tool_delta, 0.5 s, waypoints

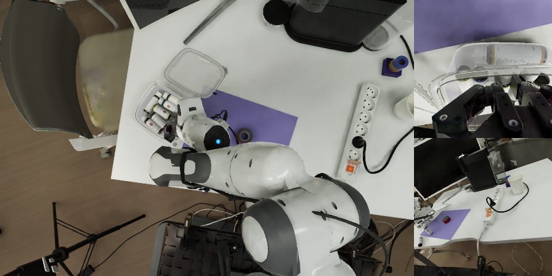R -123 1134 178, -41 86 29, -57 1 -82, 21. Camera 1159, -1 99 10, 100 1 0

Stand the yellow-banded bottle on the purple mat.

R463500434500501500479
